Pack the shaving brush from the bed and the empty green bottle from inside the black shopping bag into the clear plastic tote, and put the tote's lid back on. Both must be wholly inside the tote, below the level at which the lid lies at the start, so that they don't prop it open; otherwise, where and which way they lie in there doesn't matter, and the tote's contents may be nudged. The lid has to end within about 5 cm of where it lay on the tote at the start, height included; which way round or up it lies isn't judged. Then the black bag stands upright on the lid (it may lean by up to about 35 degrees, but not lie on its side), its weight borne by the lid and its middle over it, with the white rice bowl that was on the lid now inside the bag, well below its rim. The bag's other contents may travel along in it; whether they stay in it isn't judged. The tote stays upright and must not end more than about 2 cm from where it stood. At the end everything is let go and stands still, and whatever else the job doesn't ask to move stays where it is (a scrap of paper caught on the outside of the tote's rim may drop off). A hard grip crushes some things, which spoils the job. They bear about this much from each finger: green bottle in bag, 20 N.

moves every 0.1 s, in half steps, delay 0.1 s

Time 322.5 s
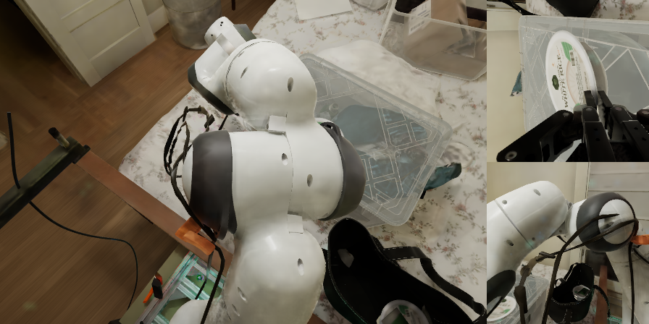C566 R546668354568556453453583531009e512579278

R499358450485484561492
R506342431485480571493
R507374438489482555493
R502416453495486534493
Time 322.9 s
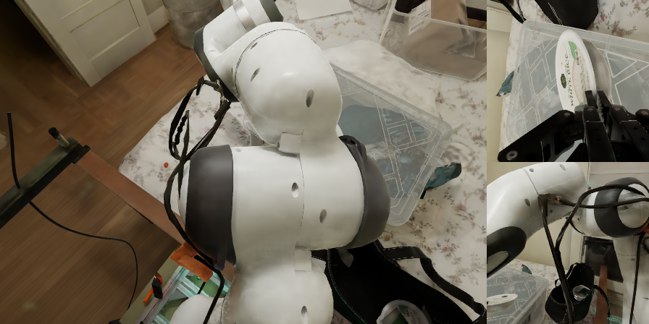C566 R546655351556568452433571523008e513573271

R491462471498490515493
R483494480497492508493
R484502482497494505493
R487498482498496504493
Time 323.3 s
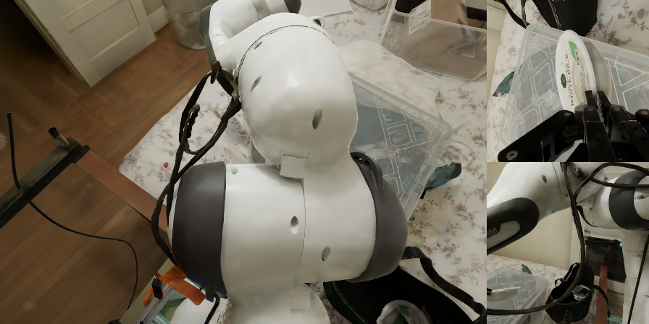C566 R548645347549574453424562519008e512568263

R492490485
R495486488
R499484490
R502490493
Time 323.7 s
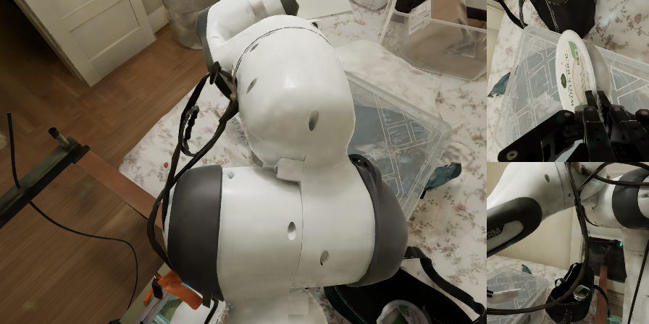C566 R546645346548574453423561518008e511567262

R503496497
R504502499
R504506502
R503506503
